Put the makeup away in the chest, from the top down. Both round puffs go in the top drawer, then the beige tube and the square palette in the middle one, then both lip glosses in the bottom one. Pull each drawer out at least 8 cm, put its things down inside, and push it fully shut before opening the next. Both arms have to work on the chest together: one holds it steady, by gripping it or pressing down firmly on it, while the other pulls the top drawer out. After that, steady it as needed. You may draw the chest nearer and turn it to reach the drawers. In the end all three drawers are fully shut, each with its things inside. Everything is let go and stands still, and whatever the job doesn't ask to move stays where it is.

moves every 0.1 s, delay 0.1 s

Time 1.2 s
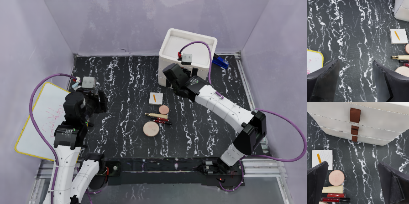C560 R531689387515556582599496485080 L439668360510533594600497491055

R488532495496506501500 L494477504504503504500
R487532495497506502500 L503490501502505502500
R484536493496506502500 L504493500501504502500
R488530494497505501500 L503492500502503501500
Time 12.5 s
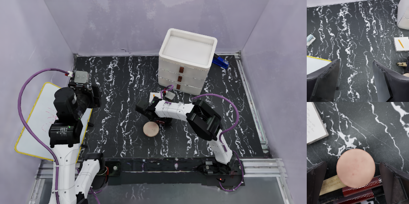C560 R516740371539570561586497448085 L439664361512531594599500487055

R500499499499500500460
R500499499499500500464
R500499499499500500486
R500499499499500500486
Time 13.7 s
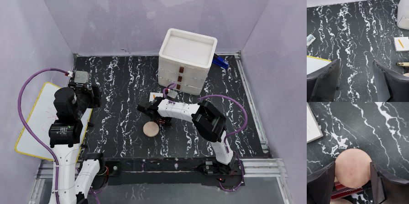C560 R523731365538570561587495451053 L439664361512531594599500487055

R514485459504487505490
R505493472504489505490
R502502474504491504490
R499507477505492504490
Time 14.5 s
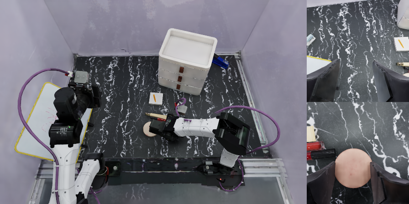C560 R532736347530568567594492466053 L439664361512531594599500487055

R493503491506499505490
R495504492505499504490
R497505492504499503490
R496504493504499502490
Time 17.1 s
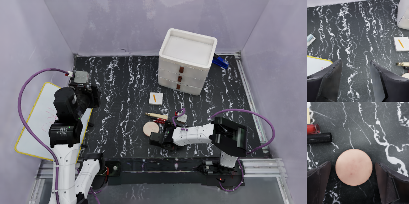C560 R531739342527564572594497467072 L438664361512531594599500487047

hold
R500488500 L510503504
R501476501 L520506508501501500500
R503463505500500500484 L532509514502502499500
R503451511501500502484 L535508520503501499500
R502446515501500503488 L530504523505498498500
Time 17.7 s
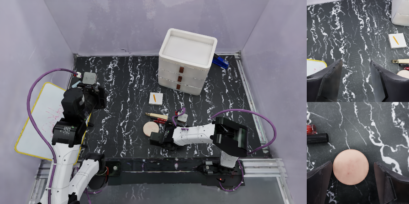C560 R531733342527564571594496467056 L450669362519533592598501479047

R509447521 L530502525506497498500
R515451525 L531501525507496497500
R518452527501499499500 L534499525508496497500
R512461520 L524495521507496497500
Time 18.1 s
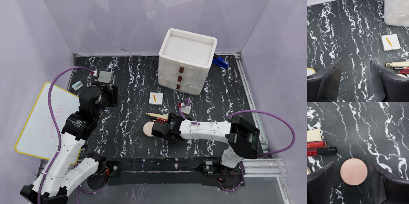C560 R535722349528564571594497465056 L461673368521533592597502477047

R511460522 L524495521507496496500
R512460525 L526496521507497496500
R516455531 L535497521508499496500
R511460525502498502500 L529498517506500496500
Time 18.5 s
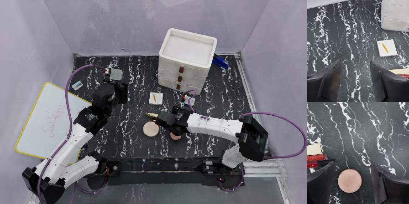C560 R539715355530563571593495465056 L469675373520531593597503478047

R509460523501497503500 L528499518506499496500
R510462524501496502500 L529497519507499496500
R512457531501497503500 L538499521507500496500
R508463525501497505500 L531499516506500496500
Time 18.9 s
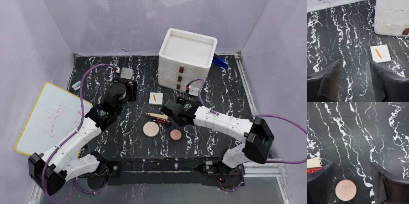C560 R545706363533562571593493464056 L480680378522530593597504476047

R505462524502496506500 L530498517506499495500
R505461525502495506500 L531494518507499494500
R508457531502496506500 L539496520507500494500
R505461526503496507500 L532495517506501495500
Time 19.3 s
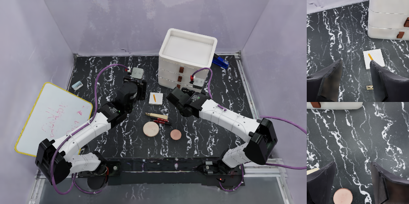C560 R550699370533562571593493463056 L489685382523529593597505474047

R504461526503495507500 L533489517507501494500
R505462526502495506500 L535481519509500493500
R509455532503496507500 L543481522509501492500
R505462527503496506500 L536483518508501493500
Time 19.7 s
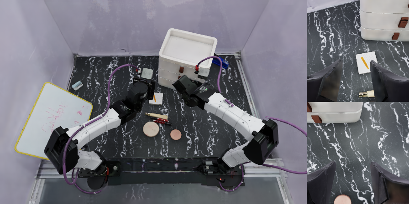C560 R554691376532561572593495463056 L497687386525528593596504473047

R504467527502494505500 L534486518507501494500
R504471528500494503500 L535484518508501494500
R509465535501495504500 L543484522508502493500
R506468528502495504500 L535485517507501494500
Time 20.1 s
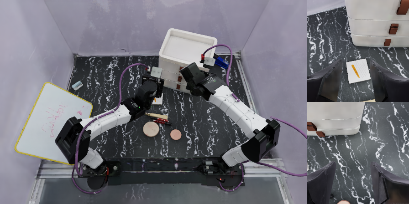C560 R558683386532561573593496463056 L508691391527525593596504471047

R507469526502494504500 L535488516507501495500
R508470526501494503500 L536486517507501494500
R512465534502495504500 L544486521508502494500
R509471528502495503500 L535487517507502495500
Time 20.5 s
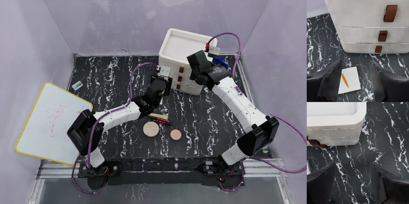C560 R562677393531561573593496463056 L517692395529523593595502470047

R509475527502494503500 L535490516507502496500
R509477527501494502500 L537489516507502496500
R513474535502495503500 L545488520508503495500
R517477540503495502500 L536488515507502496500
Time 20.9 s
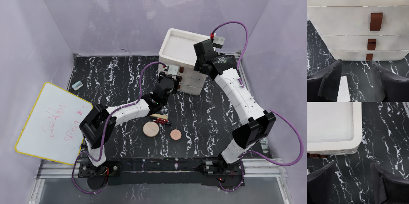C560 R567672403532561573593496463056 L528696400532521593595502467047

R517482540503495501500 L521487509505501497500
R513487535503494501500 L509483504505500497500
R509488533504494502500 L506478504505500497500
R504496524504494503500 L506479503505500497500
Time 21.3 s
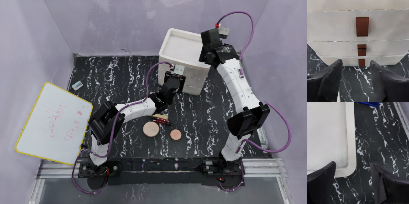C560 R572673411534562571592493463056 L531697401532520593594502467047

R500498519506494503500 L506479503505500497500
R498500515507495504500 L505482503504500497500
R497502513506495504500 L504489501503501498500
R498496511507495504500 L502496500
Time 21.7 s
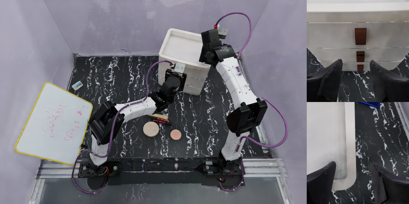C560 R573679414533564570593491464056 L532692402532516593594501467047

R498488511509496505500
R499489510509496505500
R500491507507496504500 L500502499
R500494505505496504500 L500502499
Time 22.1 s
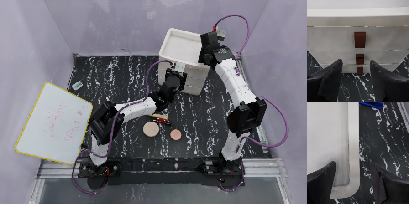C560 R573680416532560573593494464056 L532691402533515593594501467047

R500496505504496504500 L500503499
R500496503503496503500 L500503499
R500496502502496503500 L500503499
R500496501501496503500 L500503499
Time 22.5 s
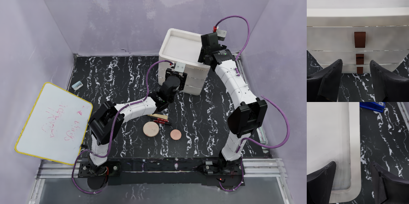C560 R573680417532559574593495464056 L532691402533515593594501467047

R500496500501496503500 L500503499
R500496500501496503500 L499502499
R500496500501496503500 L499502499
R500496500501496502500 L499502499
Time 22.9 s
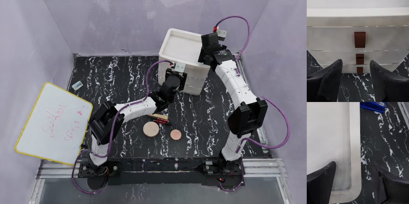C560 R573680417530559575594497465056 L532691402533515593594501467047

R500496499500497501500 L499502499
R500496499 L499502499
R500496499 L499502500
R500496499
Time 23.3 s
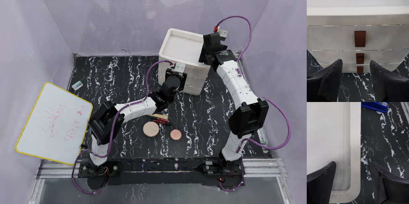C560 R573680418528560575594497467056 L532692402532515593594501467047

R500496499
R500496499
R500496499
R500496499
R500496499
R500496499
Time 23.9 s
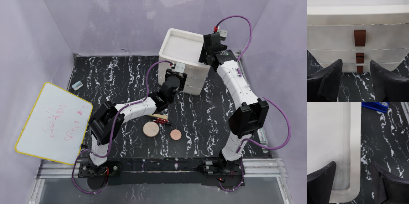C560 R573680417528560575594497467056 L532692402533515593594501467047

R500496500
R500496501
R499496501
R499496502
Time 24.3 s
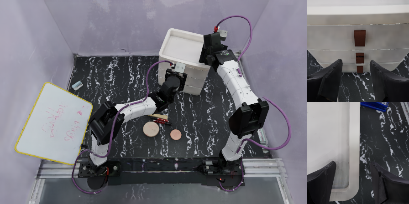C560 R573680417528561574594496467056 L532692402533515593594501467047

R499496503
R499496503
R499496503
R499497503
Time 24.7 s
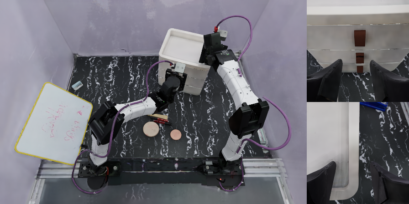C560 R573680416528561574594496467056 L532692402533515593594501467047

R499497503503500501460 L505501509
R499497503503500501460 L508502516
R500497503503500501460 L511503521
R499498502502500501483 L511503519
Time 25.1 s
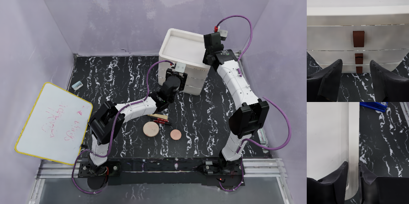C560 R573680417529560575594496467015 L535692404534515593594500466047

R498498502502500501486 L507504520
R498499502502500501486 L504503519
R499498502502500501486 L505502519
R499499502 L505503518
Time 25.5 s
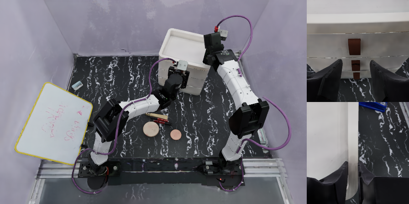C560 R573680417529560575594496467015 L536692407534514593594500466047

R499499502 L504505517
R499499502 L504506516
R499499502 L503506516
R499499502 L502506515499499503500
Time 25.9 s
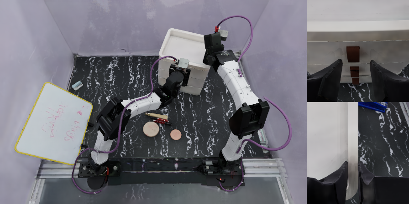C560 R573680417529560575594497466015 L538693410534514593594499466047

R499499502 L501505512499499503500
R500499502 L500504510
R499499502 L500504508
R499499502 L499504508
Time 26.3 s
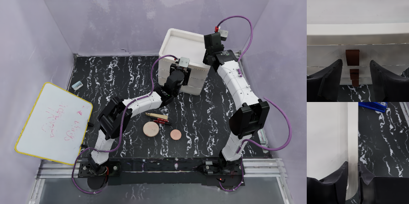C560 R573680417529560575594497466015 L538693411534514593594499466047

R499499502 L499504508
R500499502 L499504508
R499499502 L499504507
R499499502 L499504505
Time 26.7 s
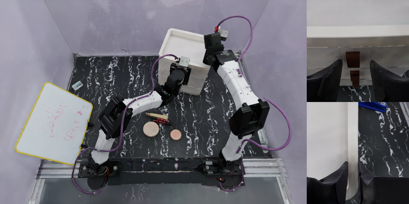C560 R573680417529560575594497466015 L538694413533515593594501466047

R499499502 L499502502
R499499502
R499499501
hold
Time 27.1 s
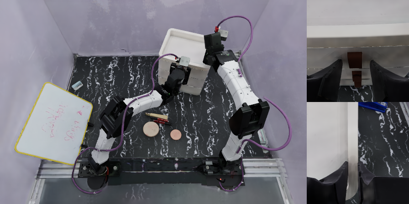C560 R573680417528560575594497466015 L538694413533516593594502466047

hold
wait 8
L501499500500500499461
L501499500500500499461
L501499500500500499472
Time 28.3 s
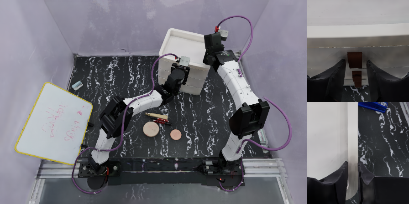C560 R573680417528559575594498466015 L538694413533516593594501466020

L501499500500500499488
L501499500500500499488
L501499500500500499488
L498499491
L495499482
L490499468
L485499455
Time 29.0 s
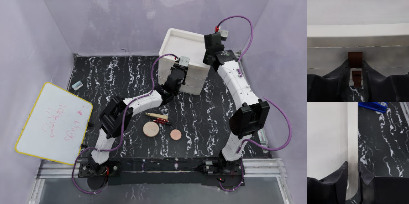C560 R573680417528559575594498466015 L537694412534515593594500466020

L484499460
L483499459
L483499457501498502490
L484499460501498502490
